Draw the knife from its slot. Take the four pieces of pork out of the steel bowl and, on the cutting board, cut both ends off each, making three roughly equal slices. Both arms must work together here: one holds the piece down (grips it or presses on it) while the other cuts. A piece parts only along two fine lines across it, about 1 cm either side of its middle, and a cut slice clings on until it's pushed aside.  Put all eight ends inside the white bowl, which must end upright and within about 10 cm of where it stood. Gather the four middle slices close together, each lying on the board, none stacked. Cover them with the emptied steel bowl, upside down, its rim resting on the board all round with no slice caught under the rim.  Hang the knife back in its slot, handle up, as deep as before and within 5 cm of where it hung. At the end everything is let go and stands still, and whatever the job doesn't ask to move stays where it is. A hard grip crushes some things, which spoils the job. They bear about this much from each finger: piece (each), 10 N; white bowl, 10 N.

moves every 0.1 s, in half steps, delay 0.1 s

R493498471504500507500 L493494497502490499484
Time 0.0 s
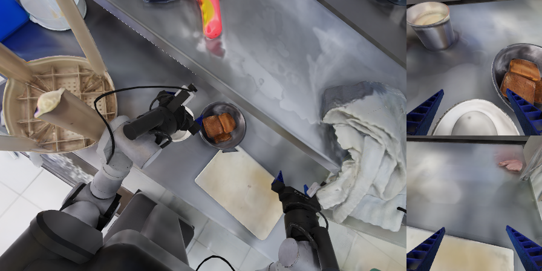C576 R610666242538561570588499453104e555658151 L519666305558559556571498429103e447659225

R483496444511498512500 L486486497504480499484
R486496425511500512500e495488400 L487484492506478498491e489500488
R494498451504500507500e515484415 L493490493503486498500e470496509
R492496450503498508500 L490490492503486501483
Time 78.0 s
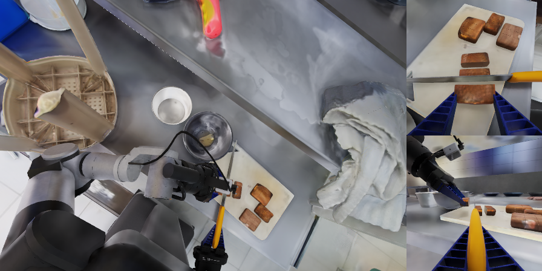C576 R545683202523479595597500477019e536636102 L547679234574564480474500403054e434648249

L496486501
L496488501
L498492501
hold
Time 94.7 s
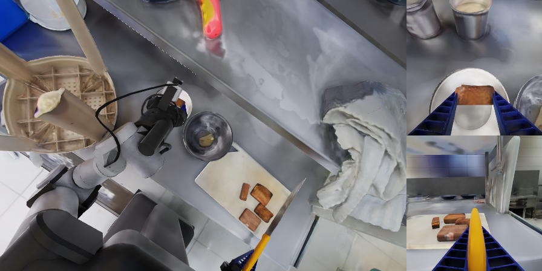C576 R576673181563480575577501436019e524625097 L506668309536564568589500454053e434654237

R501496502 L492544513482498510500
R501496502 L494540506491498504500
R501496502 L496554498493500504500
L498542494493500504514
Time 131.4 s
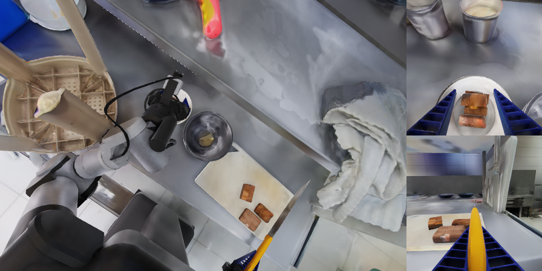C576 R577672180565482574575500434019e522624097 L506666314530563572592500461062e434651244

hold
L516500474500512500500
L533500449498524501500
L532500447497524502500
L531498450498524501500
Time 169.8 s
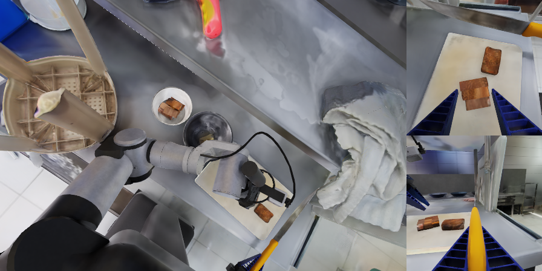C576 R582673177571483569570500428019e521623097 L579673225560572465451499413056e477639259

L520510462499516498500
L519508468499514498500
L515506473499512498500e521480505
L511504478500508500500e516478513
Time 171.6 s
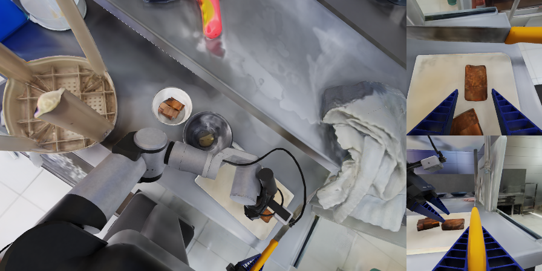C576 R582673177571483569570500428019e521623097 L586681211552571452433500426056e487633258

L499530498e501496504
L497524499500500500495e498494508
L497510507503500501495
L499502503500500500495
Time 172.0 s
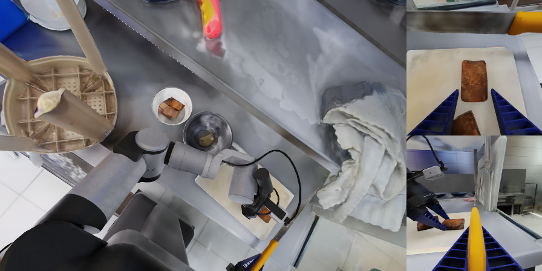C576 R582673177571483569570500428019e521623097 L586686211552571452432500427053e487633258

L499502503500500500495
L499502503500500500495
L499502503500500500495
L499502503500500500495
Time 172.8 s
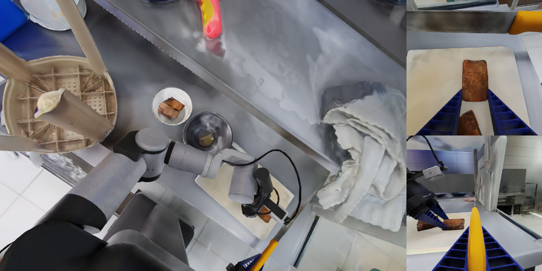C576 R582673177571483569570500428019e521623097 L586686211552571452432500427040e487633258

L500500500500500500495
L500500500500500500495
L500500500500500500495
L500500500500500500495
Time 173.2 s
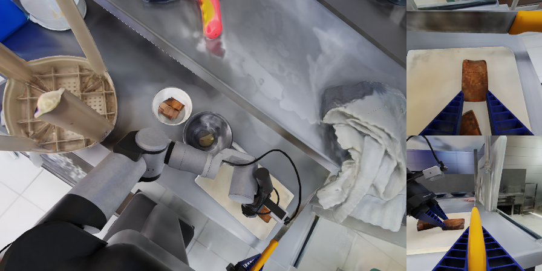C576 R582673177571483569570500428019e521623097 L586686211552571452432500427035e487633258

L500500500500500500495
hold
hold
L500500500500500500508
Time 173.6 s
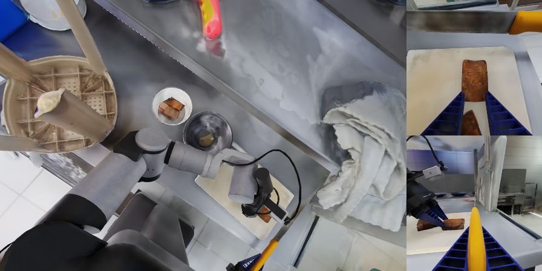C576 R582673177571483569570500428019e521623097 L586686211552571452432500427033e487633259

L500464500
L500428500
L506440498
L503478498
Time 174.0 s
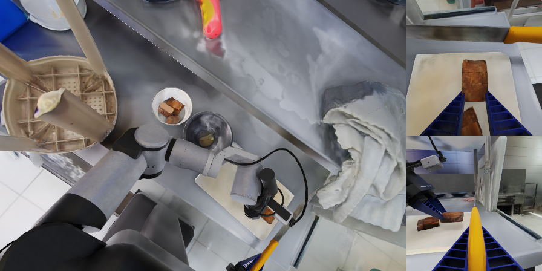C576 R582673177571483569570500428019e521623097 L586679211552571452432500426033e487631260

hold
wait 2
L490502507495498486500
L482504512491494470500
L476508511491492465500
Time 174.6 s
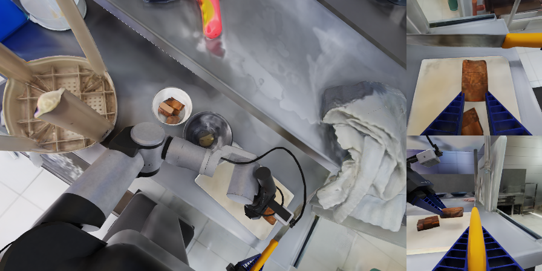C576 R582673177571483569570500428019e521623097 L586677212558566452433504426033e483632261

L478502503493492464500
L481502501494486466500
L483504497493482468500
L470500501493476483500
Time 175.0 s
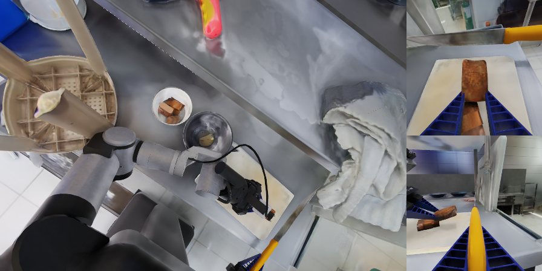C576 R582673177571483569570500428019e521623097 L583678215577546455443517420033e464643258

L456500513494470494500
L446496520494468506500
L436500524494470516500
L439494527496472519500
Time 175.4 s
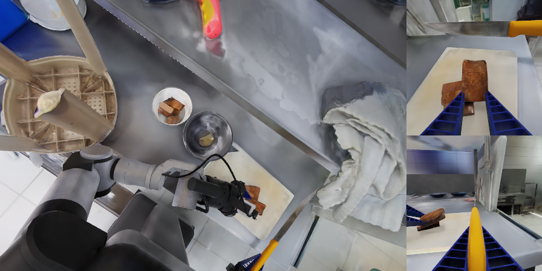C576 R582673177571483569570500428019e521623097 L573680218584545472462515409033e450652248

L437496528499472523500
R478502515500488500490 L440494533497480524500
R455502530500476500490 L444490535494490523500
R450504534499474503490 L452490543496494519500
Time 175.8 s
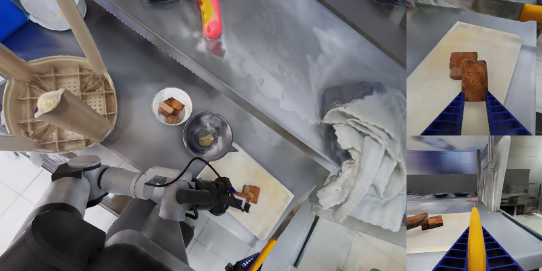C576 R579673179567483573574500432019e523623096 L559680225578560484475506403033e443654243

R447506536501472502490 L458498538497494517500
R440506540500468500490 L460508534497494517500
R451504531500476500490 L469508526497496514500
R451504531498476501490 L488516515
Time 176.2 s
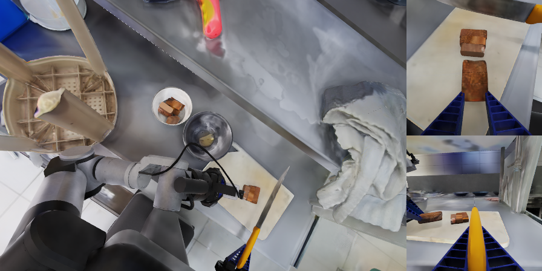C576 R568673187551483584586500448019e529623095 L550681232570570485479500402033e441651248

R446506534498474501490 L499526506
R454504531500476500490 L498532501
R474502518501486502490 L499520498
R478504515500488500490 L500506500
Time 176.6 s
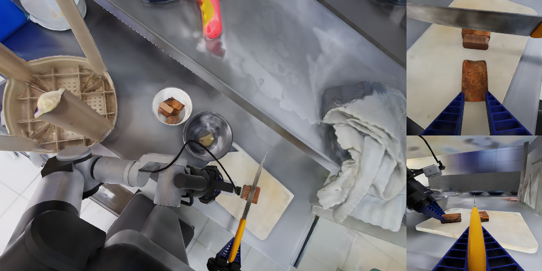C576 R559674193537483592593500463019e533624094 L549686233569571485479499402033e440651248

R474504515500486500490
R474504515500488500490
R479504512498490501490
R482502510498492501490
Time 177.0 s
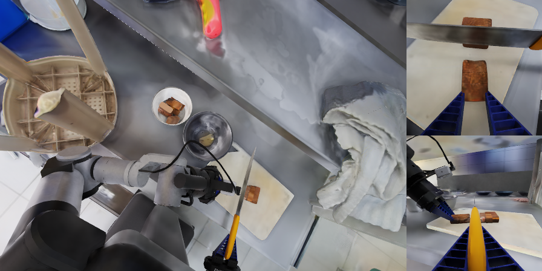C576 R554674196529484594596500470019e536625094 L549686233569571485479499402033e440651248

R487500509500494500490
R487500509501494502490
R488502508500494500490
R487502506500494500490
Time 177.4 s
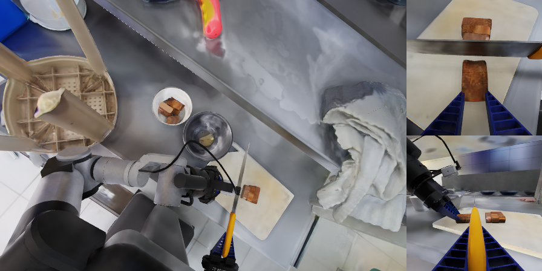C576 R552674197525484595597500475019e537626094 L549686233569571485479500402033e440651248

R488502508500494500490
R493502504
R496502501
hold
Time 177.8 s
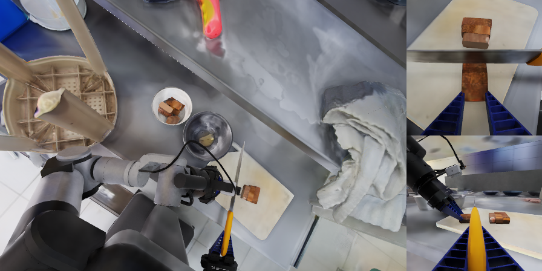C576 R550675198522484596597500478019e538626095 L549686233569571485479500402033e440651247

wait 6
R493512504498502501490
R488522511
R491530508
R498536504
R501536502
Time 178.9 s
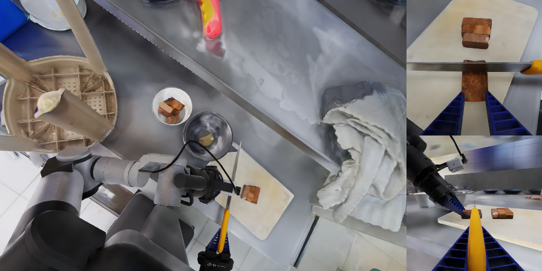C576 R548679199523484596597500477019e537629097 L549686233569571485479500402033e440651247

R501536502
R512518492
R522502485
R530500480
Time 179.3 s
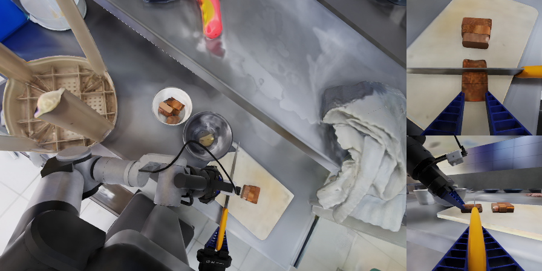C576 R549684199522484596597501478019e537633099 L549686233569571485479500402033e440651247

R534498479
R514470493
R498440504
R494446506
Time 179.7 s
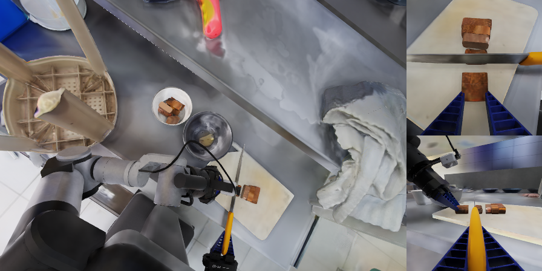C576 R552680197522485596597501477019e539629097 L549686233569570485479500402033e440651247

R476476518
R453494534
R455496530
R477508516
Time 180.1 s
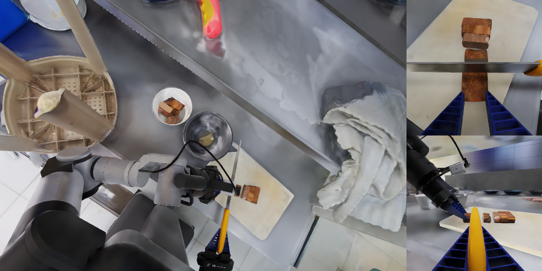C576 R546675201522484596597500477019e536627096 L549686233569571485479500402033e440651247

R488518508
R494528506
R499534503
R501536502
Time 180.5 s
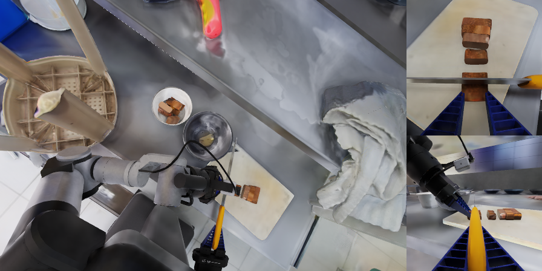C576 R544679202523484596597500477019e534630098 L549686233569571485479500402033e440651247

R501536502
R507518496
R515502490
R513498491 L496484501
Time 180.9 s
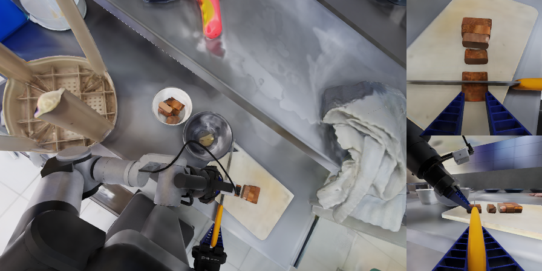C576 R544684202522484596597501478019e534634101 L549686233569571485479500402033e439651248

R509498496 L489470502
R504500499 L491466504
R504500499 L493470504
R504500499 L495476503
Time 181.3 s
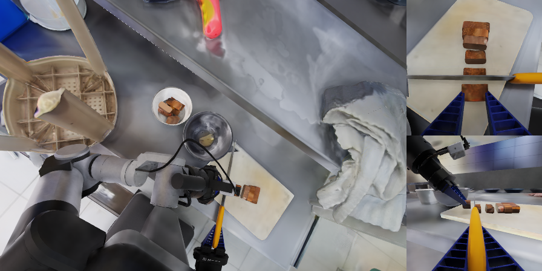C576 R545684201522484596597501477019e535633100 L547681233569571485479499402033e439650249

R504500499 L497480502
L497484502
L497486502
L498486504
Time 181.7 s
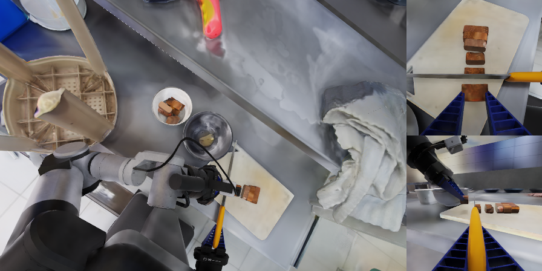C576 R546683201523484596597500477019e535633100 L546678234569571485479499402033e439649250

L498486501
L499488503
L498494501
L499496503
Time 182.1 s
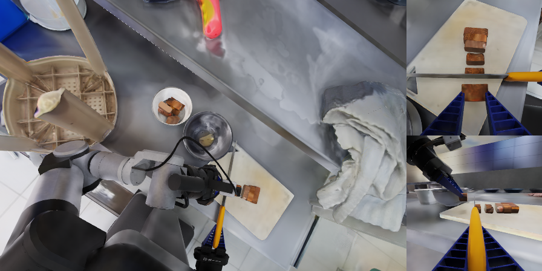C576 R546683201523484596597500477019e535633100 L546676234569571485479499402033e439649251

hold
hold
L491484526502488496500
L482470551503476493500
L480472552502476492500
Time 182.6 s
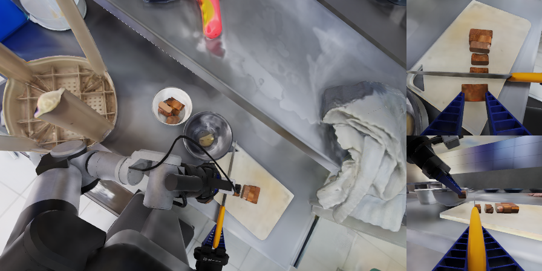C576 R546683201523484596597500477019e535633100 L545674237571569489485501401033e438648251

L481474554500476493500
L481474561501472494500
L484478554501474494500
L481484554501476494500
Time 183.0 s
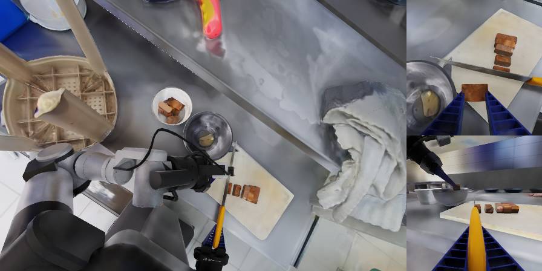C576 R546683201523484596597500477019e535633100 L541668249575566504504502400033e432648249

L479488565502472496500
L483490557502474496500
L481496554501474497500
L478498561499472496500
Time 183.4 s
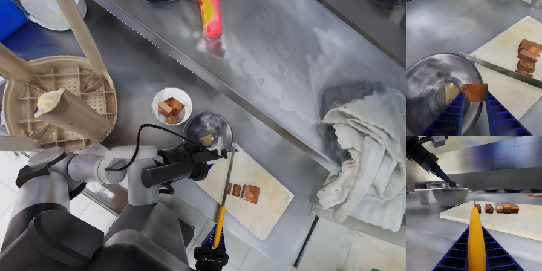C576 R546683201523484596597500477019e535633100 L537666262575564519523503403033e429648246

L480500552501476497500
L475502553501474497500
L469504557499470496500
L472504548499476496500
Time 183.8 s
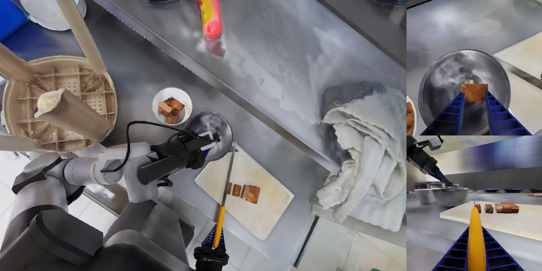C576 R546683201523484596597500477019e535633100 L532666274571562534541503409033e427649242

L472502548499476496500
L464498558499470496500e505512475
L469498547499474498500e509512477
L470498549499474498500
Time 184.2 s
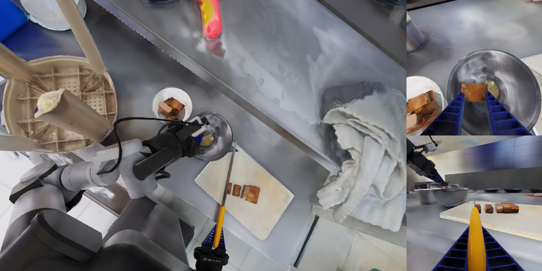C576 R546683201523484596597500477019e535633100 L526666284565560547558502418033e426651238

L467494558501470497500
L470494549499474498500
L472494548499476498500
L468494560500470500500
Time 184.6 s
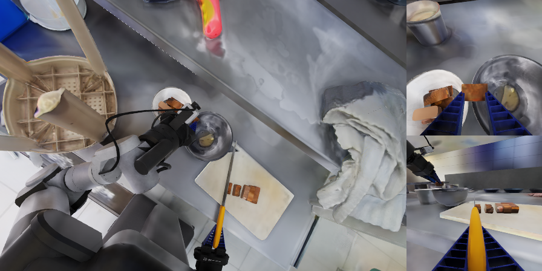C576 R546683201523484596597500477019e535633100 L519665295555560558572501431033e429652236

L473496550498474501500
L477500547497476499500
L467506558497472499500
L470508549496476501500
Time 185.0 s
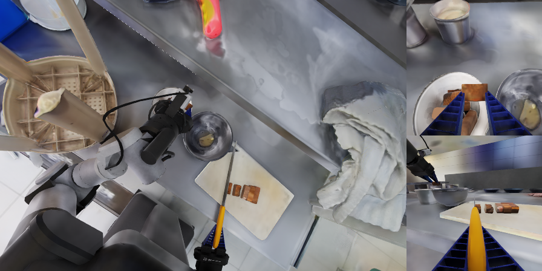C576 R546683201523484596597500477019e535633100 L512665306543560567584501446033e433653238

L476522543491478504500
L474536547487476506500
L484526533491484504500
L495538511492494503500
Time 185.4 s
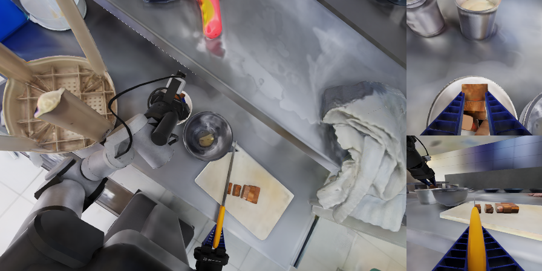C576 R546683201523484596597500477019e535633100 L507670315530566569592500460033e438653241

L501552497492500503500
L498544494494500502500
L501518497497500499514
L502504499499500498514
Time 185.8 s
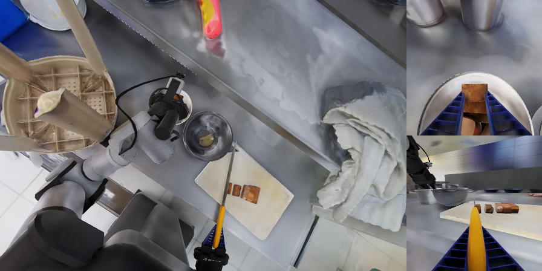C576 R546683201523484596597500477019e535633100 L506677315528569567592500461035e438654240

L502502499500500500508
hold
hold
hold
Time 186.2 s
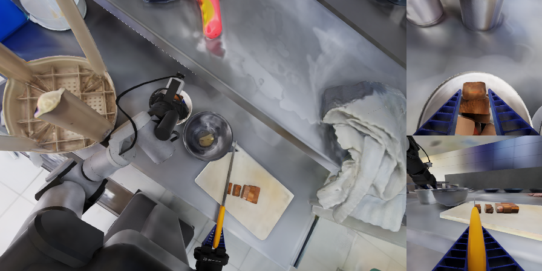C576 R546683201523484596597500477019e535633100 L506677315528569567592500461045e438654240

L500456500508500497500
L500410500517500493500
L502428503514500493500
L502474503505500497500
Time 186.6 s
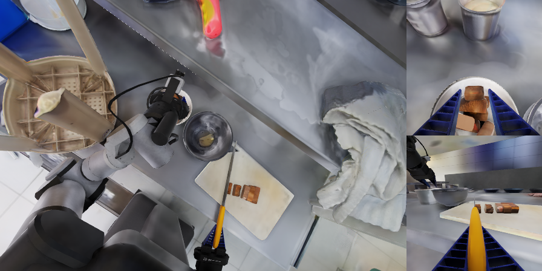C576 R546683201523484596597500477019e535633100 L506668315530564571592500461045e438654241

hold
Le506504494
Le506504494
hold
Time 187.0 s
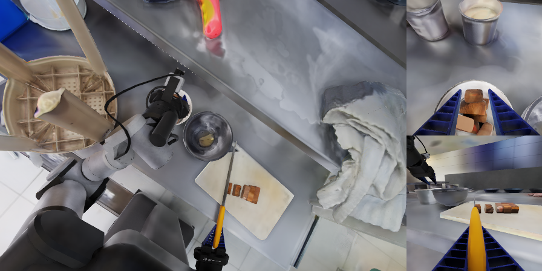C576 R546683201523484596597500477019e535633100 L507666315530563572592500461045e439654241

hold
hold
hold
hold
